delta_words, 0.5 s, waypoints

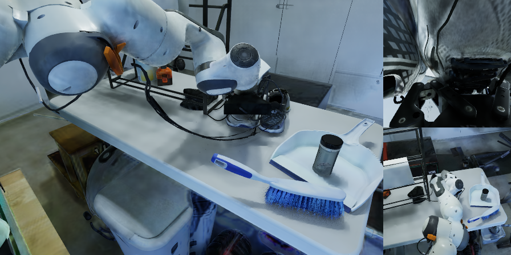R 181 425 843, 17 71 68, -98 6 18, 79. Camera 476, -1 54 84, 100 3 0

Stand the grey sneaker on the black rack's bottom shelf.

R left 62 up 71 near 101 tipnear 19 cw 21 tipleft 11 close 40
